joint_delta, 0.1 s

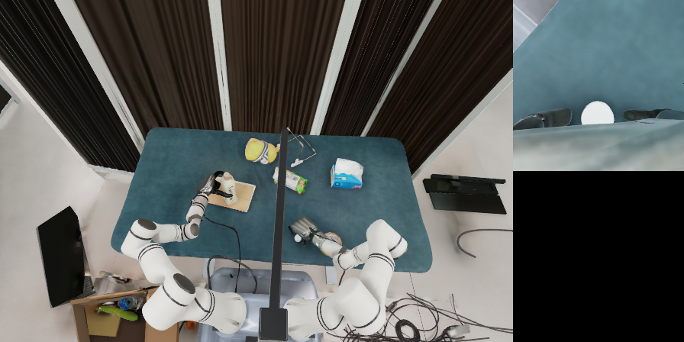R joints 51 -89 -9 -83 -61 48 -32, 356 -139 10, -20 24 -95, 76 65 0, 49, tips -19 85 133, -29 126 147, -30 75 86, -44 81 72, -61 76 63. L joints -46 -89 -16 -74 43 49 -11, 532 187 143, 34 -87 -35, 93 37 0, 102, tips 10 62 149, 17 155 151, 27 75 91, 37 80 75, 56 79 69. Camera -118 17 1271, 55 3 -84, 6 -100 0

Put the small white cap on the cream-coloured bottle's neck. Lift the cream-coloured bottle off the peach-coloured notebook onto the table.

R496498499501497506497468t502506493i500490498 L499500499502502498493456t499519489i506476502
